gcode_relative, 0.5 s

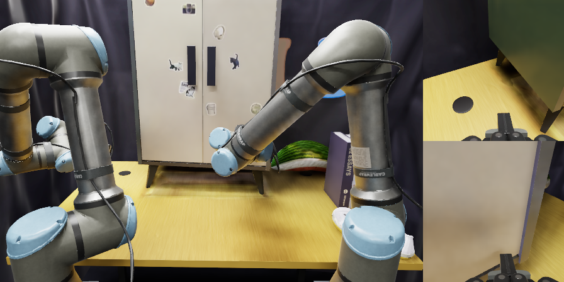R 565 -197 175, 71 -53 -46, -59 -80 0, 0. L 634 406 189, 77 -40 -50, -46 -89 0, 1. Camera -558 -3 582, 96 -1 -28, -1 -100 1

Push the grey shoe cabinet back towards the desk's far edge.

T1 G91 G1 X13.8 Y-15.7 Z8.9 A0.0 B0.0 C1.7 S0.3
T2 G91 G1 X0.0 Y0.0 Z0.0 A0.0 B0.0 C0.0 S0.0
